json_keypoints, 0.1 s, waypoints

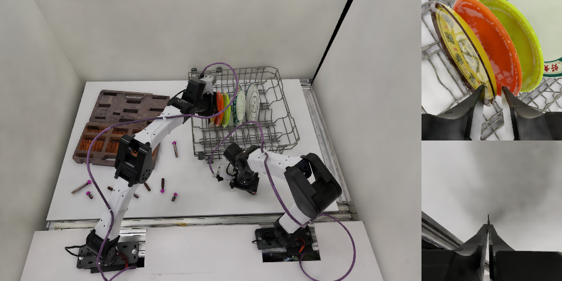R 178 -224 22, -5 -4 -100, 93 -37 -3, 2. L 510 -107 122, 54 -58 -61, -49 -81 34, 24. Camera -166 -9 984, 52 -7 -85, -10 -99 2
{"right": {"points": [184.2, -219.4, 141.4, 167.8, -219.9, 22.0, 188.5, -228.1, 21.2]}, "left": {"points": [444.7, -37.0, 195.0, 498.8, -124.5, 129.4, 520.4, -88.7, 114.5]}}

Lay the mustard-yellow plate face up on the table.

{"right": {"points": [190.9, -215.0, 187.0, 179.9, -213.2, 67.1, 198.5, -220.5, 66.9]}, "left": {"points": [444.7, -37.3, 197.4, 499.6, -125.0, 132.7, 521.0, -89.8, 118.0]}}
